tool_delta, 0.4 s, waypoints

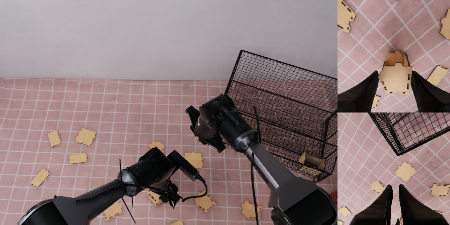R 95 786 344, -9 98 15, 61 17 -77, 12. L -24 869 215, -2 100 0, 72 2 -69, 51. Camera 939, 0 88 47, 100 -1 0

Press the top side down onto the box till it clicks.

R500500500500500500499 L500500502500500501517
